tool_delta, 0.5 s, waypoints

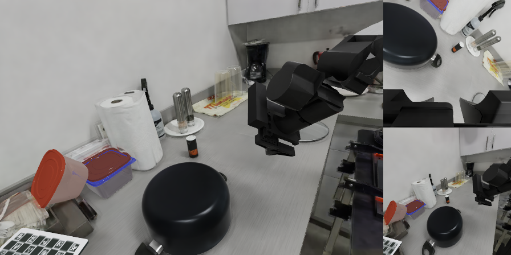R 171 279 420, -47 67 57, 23 -53 81, 62. Camera 466, -6 44 89, 99 13 0

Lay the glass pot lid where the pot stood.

R353628552480492566504
